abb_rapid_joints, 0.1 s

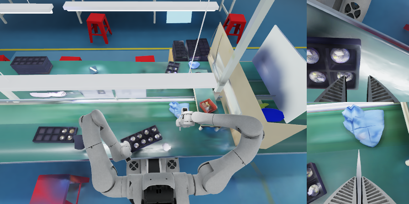R joints 53 -52 -152 -130 159 -7 -51, 482 -210 214, 35 -3 -94, -9 -100 -1, 8. L joints -30 23 166 -153 3 68 -27, 359 254 73, 41 19 -89, -43 90 -1, 41. Camera -106 37 1385, 57 -3 -82, -2 -100 2
T_ROB_R: MoveAbsJ [52.8,-52.2,-152.0,-130.3,158.6,-7.3,-50.8], vmax, fine, tool0;
T_ROB_R: g_MoveTo 7.7;
T_ROB_L: MoveAbsJ [-29.6,22.5,166.1,-152.7,3.3,67.6,-26.7], vmax, fine, tool0;
T_ROB_L: g_MoveTo 40.5;

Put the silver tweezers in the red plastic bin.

T_ROB_R: MoveAbsJ [52.0,-51.8,-152.0,-126.2,157.8,-9.1,-48.5], vmax, fine, tool0;
T_ROB_R: g_MoveTo 0.0;
T_ROB_L: g_MoveTo 40.4;
